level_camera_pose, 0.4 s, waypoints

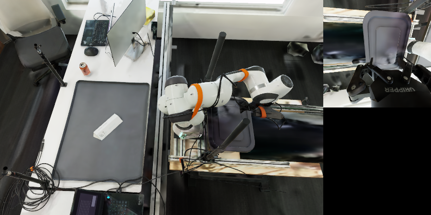R 512 1109 532, -14 99 1, -99 -14 6, 88. Camera 1463, 0 89 46, 100 0 0
R628777383486599501401486506088

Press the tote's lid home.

done
